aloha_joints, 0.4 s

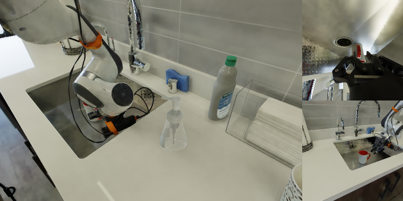R joints -8 32 6 -126 75 136 -144, 523 116 -78, 13 71 -70, -97 23 5, 43. Camera 221 -470 463, 58 53 -61, 65 -76 -4
[-0.138, 0.564, 0.108, -2.202, 1.308, 2.376, -2.511, 0.52]

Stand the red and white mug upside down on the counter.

[-0.119, 0.671, 0.141, -2.135, 1.368, 2.426, -2.559, 0.52]
